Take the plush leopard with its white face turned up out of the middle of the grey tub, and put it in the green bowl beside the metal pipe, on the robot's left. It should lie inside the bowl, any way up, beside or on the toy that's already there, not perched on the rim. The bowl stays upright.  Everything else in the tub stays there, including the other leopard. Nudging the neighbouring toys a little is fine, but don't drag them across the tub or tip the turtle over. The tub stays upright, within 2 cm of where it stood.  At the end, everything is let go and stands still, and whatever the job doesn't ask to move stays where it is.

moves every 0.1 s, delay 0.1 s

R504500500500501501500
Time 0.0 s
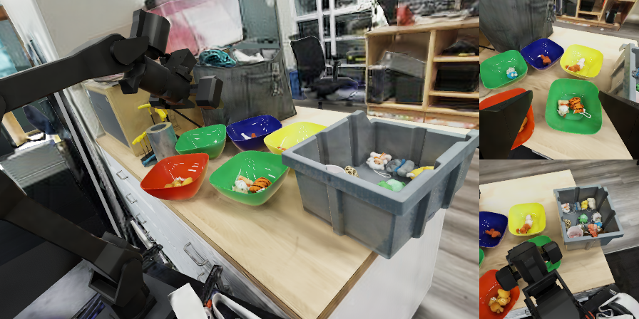C528 R471546406541564565584500446087

R514500501499505502500
R529501502497509505500
R543502501496514507500
R555506499496518509500
R565510494496521511500
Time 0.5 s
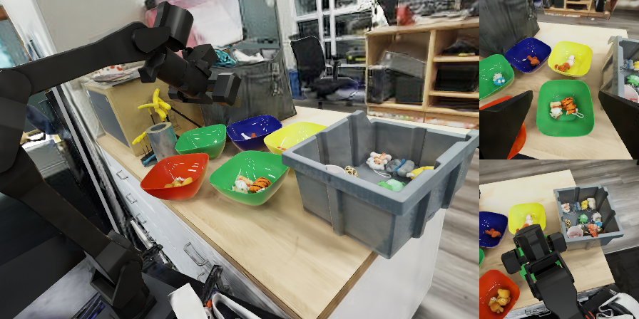C528 R487547406546571554573505432087

R573516488495522512500
R576521480496523513500
R576525473497524513500
R573530466497525513500
R566532462498523512500
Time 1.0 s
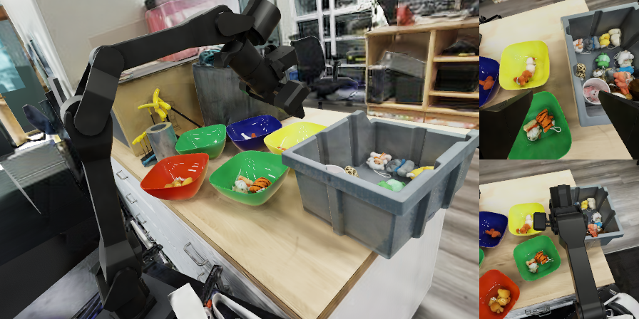C528 R525559393546584528537511408087

R556531460498520510500
R544529463499517509500
R532522471500513507500
R518513483500508504500
R507505494
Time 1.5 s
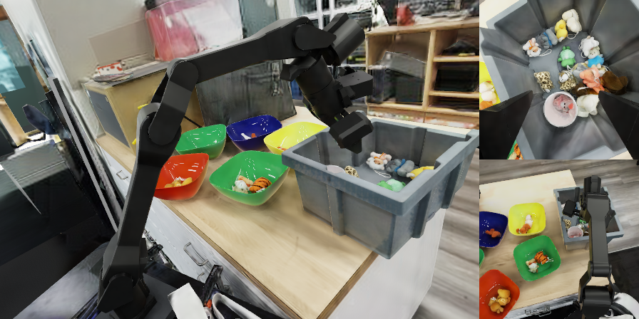C528 R545573376539591515508513401087

hold
hold
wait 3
R506509504504498502500
R518530514512494507500
R527547519519492510500
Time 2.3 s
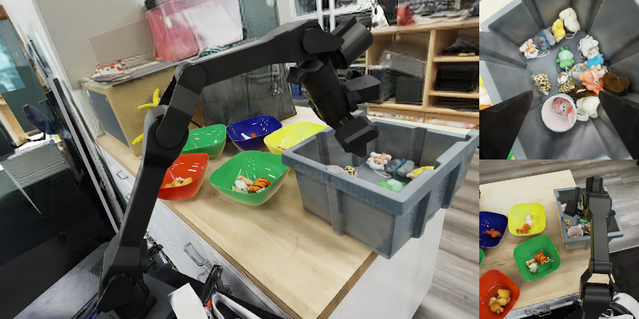C528 R548577378536591522510520402087

R521541516517493508500
R510519508508497504500
R502502503
R500498501
hold
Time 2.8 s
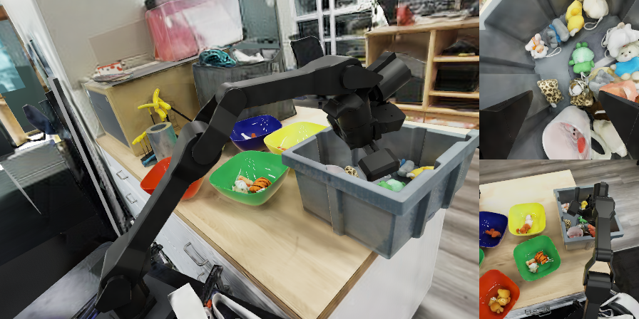C528 R553588382527589537513535407087

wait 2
R501503499499502500495
R502507499497504500495
R502511498497504501492
R501512500497503502492
R500512500498503503495
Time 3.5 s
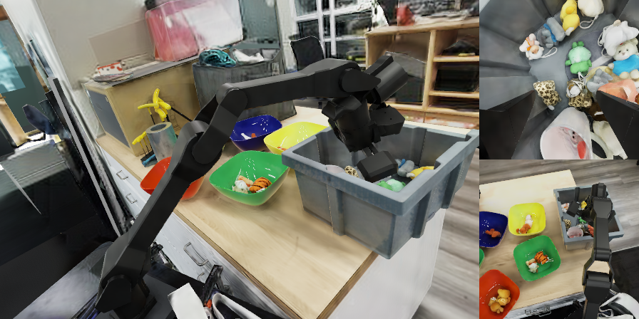C528 R554592382527590533508532406069

R501512499497503502492
R500511500498504502492
R501512499498504502492
R500513499497504502493
R500513500497503502492
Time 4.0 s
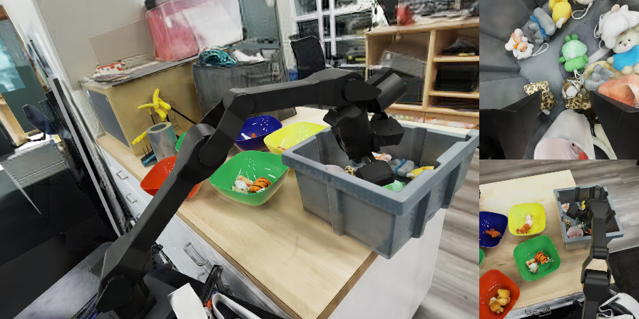C528 R553598381526593527501528404049

R500512500497503502500
R501513499497504502500
R501513499497504502500
R500513499497503502500
R500513500498503502500
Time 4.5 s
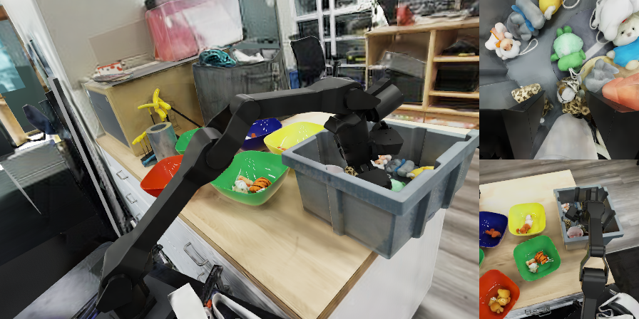C528 R553604381524595521495522403052

R500512500498503501500
R500511499498504501500
R500511499497503501500
R500510499498503501500
R500508499498502501500
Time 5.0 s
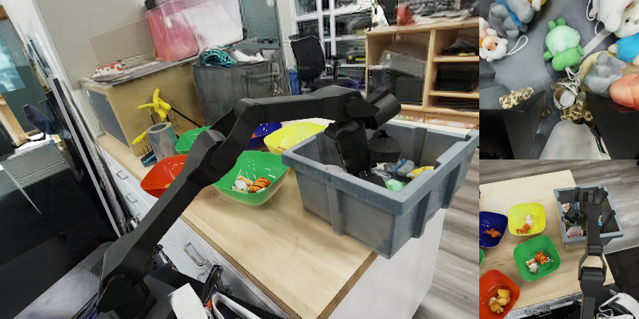C528 R554608381524596516490519402052

R499508500
R499509500499501502500
R498508500499501502495
R498507500499501501495
R498503500499500501492
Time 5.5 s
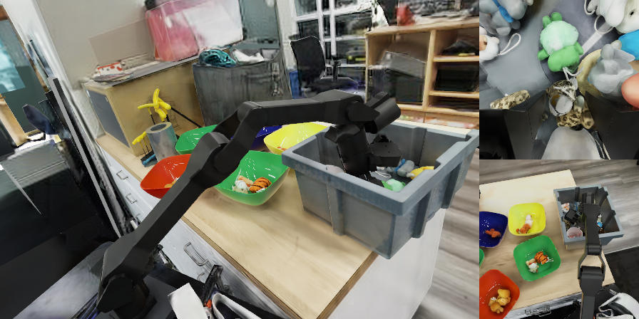C528 R553611380522596514488517402046

R500500501500500500492
R500500501500500500495
R500501500500500500492
R500500500500500500495
R500500500500500500492
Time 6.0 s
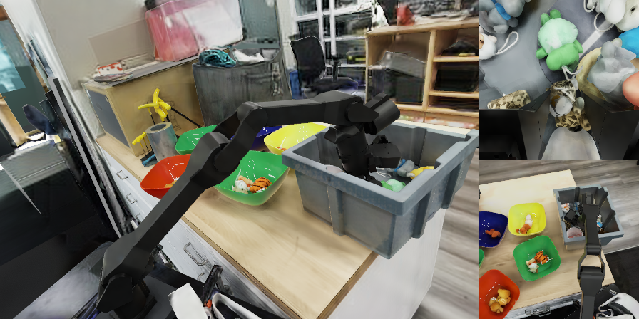C528 R553611381522596514487517402037

R500500500500500500492
R500500500500500500495
R500500500500500500492
R500500500500500500495
R500500500500500500495
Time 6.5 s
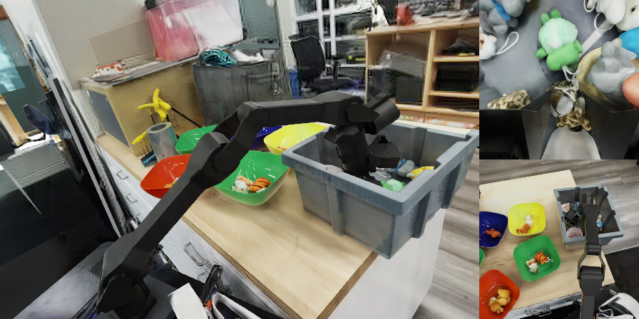C528 R553611381522596514487517402035

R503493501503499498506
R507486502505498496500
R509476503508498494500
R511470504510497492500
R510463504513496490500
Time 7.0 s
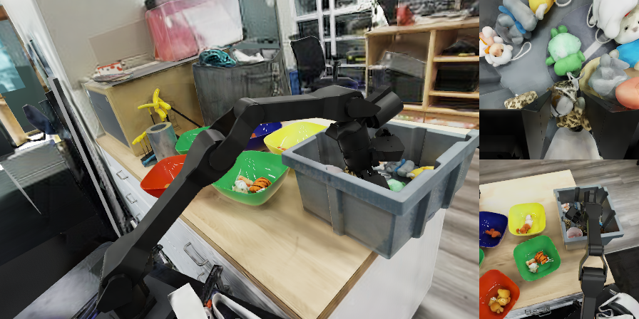C528 R557602382530592526493529405035

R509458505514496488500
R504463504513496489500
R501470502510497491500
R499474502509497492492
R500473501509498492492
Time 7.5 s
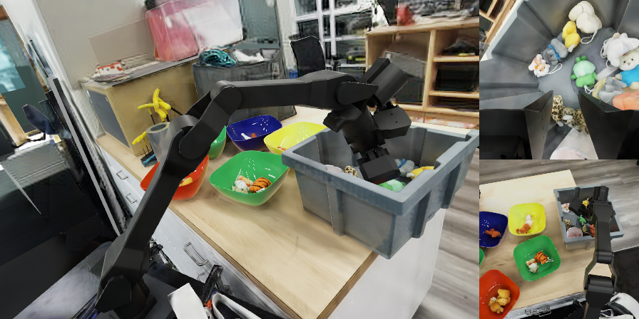C528 R559587383542580543503546411019

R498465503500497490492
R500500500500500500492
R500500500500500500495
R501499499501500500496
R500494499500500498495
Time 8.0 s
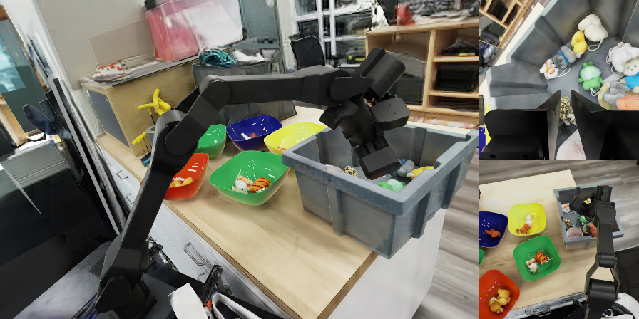C528 R559581383546576545506548412000

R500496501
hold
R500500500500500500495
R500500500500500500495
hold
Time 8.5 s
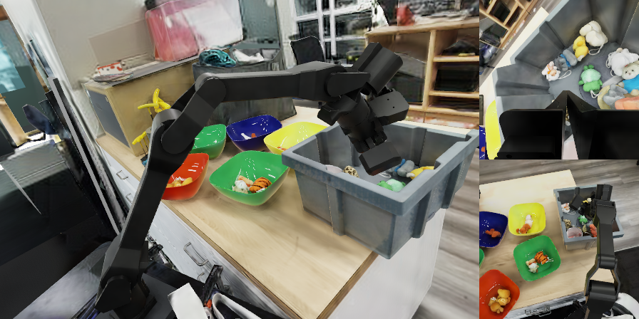C528 R559581384547576546508548413000

hold
R500500500500500500540
R500500500500500500540
R500500500500500500540
R500500500500500500533
R500500500500500500517
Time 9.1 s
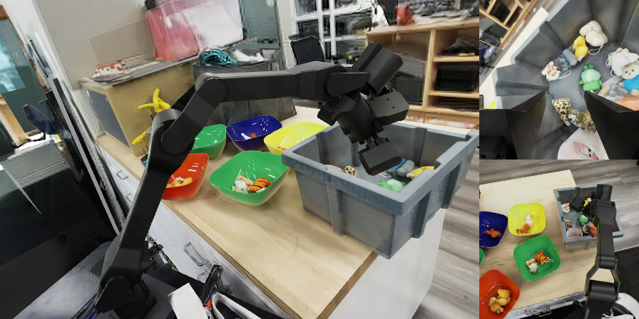C528 R559581384547576546508548413060

R500500500500500500506
hold
hold
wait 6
R496504500499499503519
R493509500497497506519
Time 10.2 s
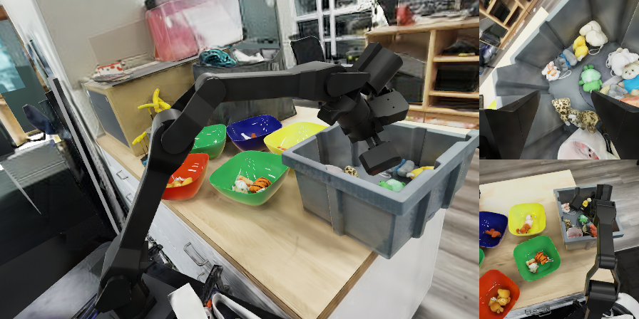C528 R558581384545577546507548412082

R492510500497496507509
R492509500498497507500
R493507501498498505500
R494507501498498505500
R494507501498497504500
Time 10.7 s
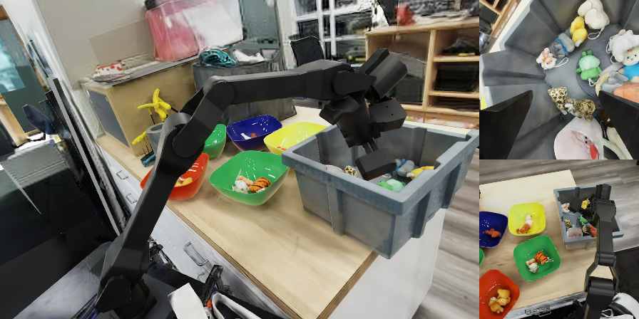C528 R555585384535582545506545411086

R495506500499498504500
R495505500499498504500
R496504500499498503500
R496504500499498503500
R497504500499499502500
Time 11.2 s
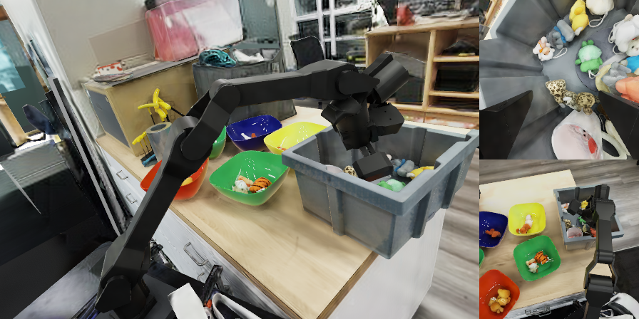C528 R552588384528585544507544411086

R497503500499499502500
R497504500499499503500
R498502500
R498502500500499502500
R497504500499499502500
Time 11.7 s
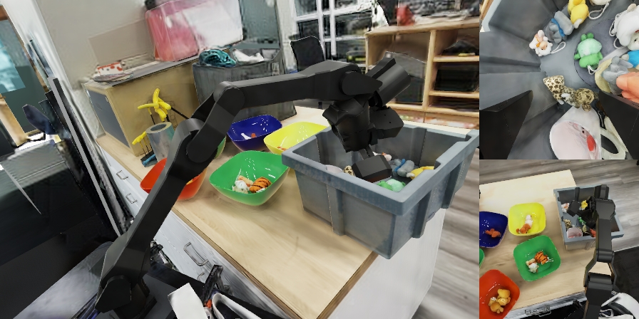C528 R551589384524587544506544410086

R497503501499498502500
R497504500499498502500
R497503501499498502500
R496504501499499503500
R497502500500499503500
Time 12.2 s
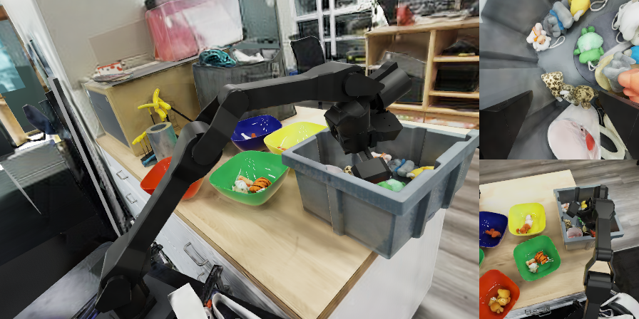C528 R549591384519588543506542410086

R498501500
hold
hold
hold
hold
R500500496498494497460
